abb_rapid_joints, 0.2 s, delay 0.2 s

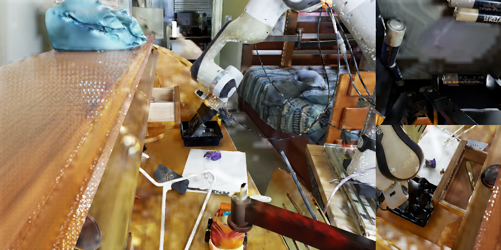R joints -23 41 4 -110 87 160 -123, 627 -199 18, 54 22 -82, -36 93 1, 61. Camera 375 808 512, 22 -89 -39, -97 -24 0
MoveAbsJ [-23.4,40.8,4.4,-110.4,87.1,159.7,-122.9], vmax, fine, tool0;
g_MoveTo 60.9;

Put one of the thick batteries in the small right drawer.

MoveAbsJ [-23.5,41.1,4.5,-110.1,87.5,159.8,-123.7], vmax, fine, tool0;
g_MoveTo 60.1;
